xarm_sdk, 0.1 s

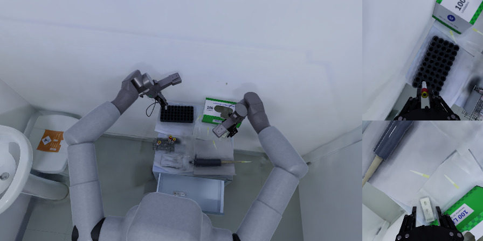R 508 -229 47, -12 14 -98, 73 69 1, 41. L 610 102 115, 19 -33 -93, -87 -50 0, 15. Camera 55 -23 1147, 41 3 -91, 11 -99 2
right.set_servo_cartesian([508.4, -228.9, 47.1, 179.4, -10.4, 133.5])
right.set_gripper_position(494)
left.set_servo_cartesian([609.8, 102.4, 114.8, 179.9, -22.0, -60.1])
left.set_gripper_position(180)

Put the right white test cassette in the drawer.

right.set_servo_cartesian([507.7, -229.8, 38.5, 180.0, -10.2, 134.2])
right.set_gripper_position(491)
left.set_servo_cartesian([610.8, 101.4, 115.4, 180.2, -22.1, -60.3])
left.set_gripper_position(0)
